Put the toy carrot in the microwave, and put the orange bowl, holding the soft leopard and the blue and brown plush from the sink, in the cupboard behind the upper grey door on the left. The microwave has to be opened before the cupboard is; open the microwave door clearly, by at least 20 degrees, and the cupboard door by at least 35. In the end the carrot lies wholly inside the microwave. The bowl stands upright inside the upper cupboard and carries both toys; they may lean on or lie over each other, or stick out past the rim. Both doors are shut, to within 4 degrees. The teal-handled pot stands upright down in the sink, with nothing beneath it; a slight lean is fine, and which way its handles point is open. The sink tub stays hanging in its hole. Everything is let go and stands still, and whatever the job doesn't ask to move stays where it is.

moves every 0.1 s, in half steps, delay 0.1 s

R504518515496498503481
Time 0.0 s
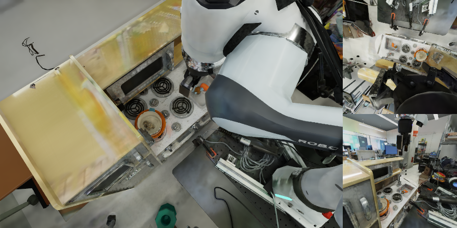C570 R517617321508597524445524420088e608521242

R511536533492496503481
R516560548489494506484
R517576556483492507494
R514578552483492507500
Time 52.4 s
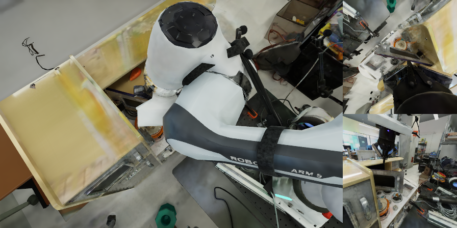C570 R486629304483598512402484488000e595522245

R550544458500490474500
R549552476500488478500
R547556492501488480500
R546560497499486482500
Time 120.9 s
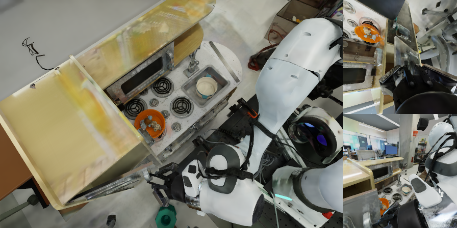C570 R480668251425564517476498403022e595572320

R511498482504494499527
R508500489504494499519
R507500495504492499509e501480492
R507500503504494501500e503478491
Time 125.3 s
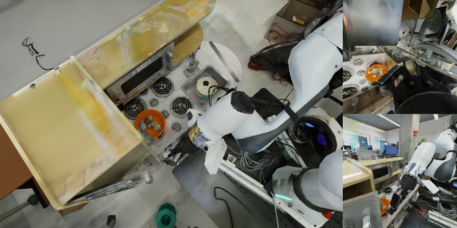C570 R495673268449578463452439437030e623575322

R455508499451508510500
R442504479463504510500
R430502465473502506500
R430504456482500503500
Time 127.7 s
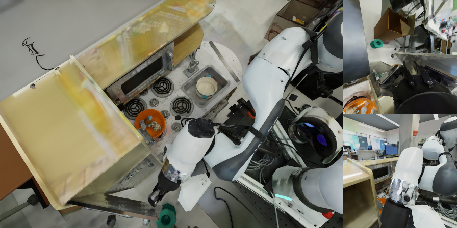C570 R485676230465575443443435449030e595585324

R490504473501500496500
R490504473
R489504471499498496500
R487504472
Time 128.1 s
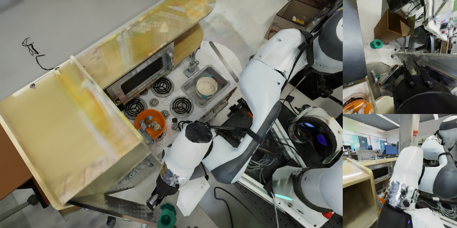C570 R484676228466575443444435448030e592585323

R490504473
R491504479
R493504483
R494504485
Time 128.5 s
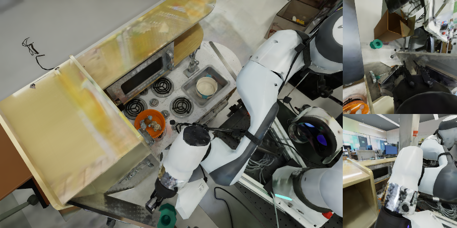C570 R483676227467575443445435447030e590585323

R494504487
R494504487
R494504487
R496502488
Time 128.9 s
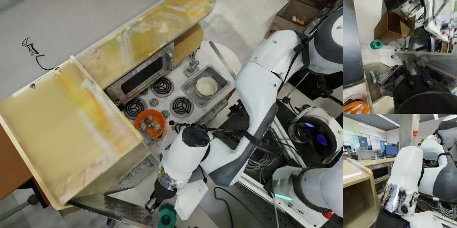C570 R483676226467575443443436448030e589585323

R497500492
hold
hold
hold
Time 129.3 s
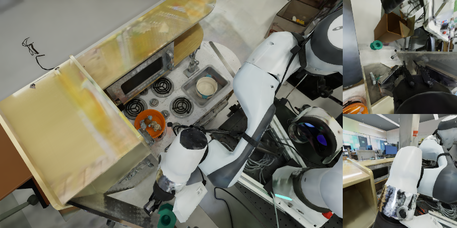C570 R482677225468575443443436448030e588586322

hold
hold
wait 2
R510500523493500505500
R515500544485500508500
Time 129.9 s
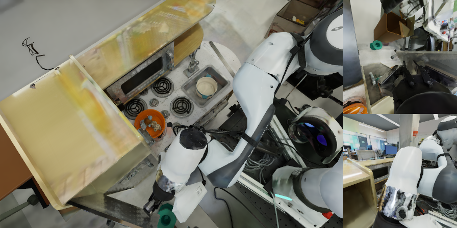C570 R482677225467575443443436449030e591588323

R527498569486500516500
R539498579487498520500
R543498564489498520500
R544492562493496521500
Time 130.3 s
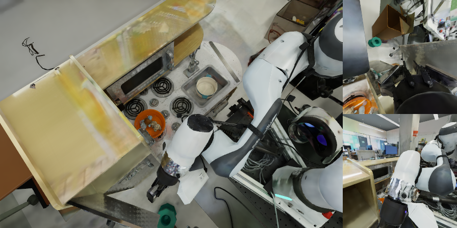C570 R484677236462571442447431451030e600591326

R542488560498496525500
R540486560502496526500
R541484568504498528500
R540484573507498529500e606508489
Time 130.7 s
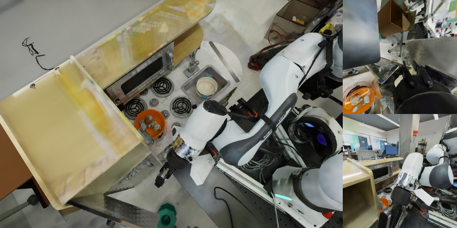C570 R489676250454568443455426449030e618595327

R540484573509500529500
R534488576511500529500
R530492576513500528500
R526496573513500528500
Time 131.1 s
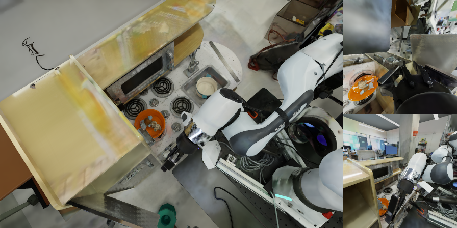C570 R494674263445566448463425445030e631596325

R520504574516498524500
R514512575517498520500
R508516574519498515500
R500530577520498509500
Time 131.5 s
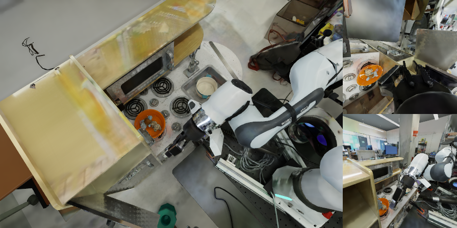C570 R496675276440565454469428438030e639597322

R497540582519500503500
R495546580520500499500
R495556580519502495500
R494562578519502491500
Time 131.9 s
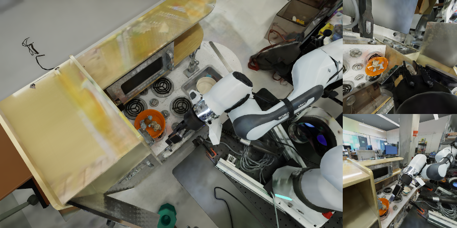C570 R495679288438568461468433434030e640597322

R494564574517502489500
R492566576516504485500
R492568578516506483500
R494568578516508483500
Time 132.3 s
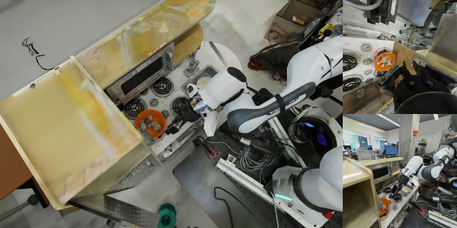C570 R494688300441574467462438431030e636598324

R494570578515510481500
R495570580515512479500
R494568578515512477500
R492568578516514475500
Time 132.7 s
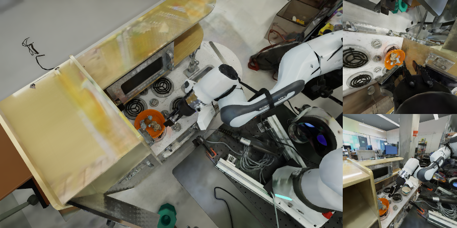C570 R493697310445579474453445431030e630598325

R490570579516514475500e425482512
R490568577518514475500e427484510
R491564568517514477500
R491558556515512479500
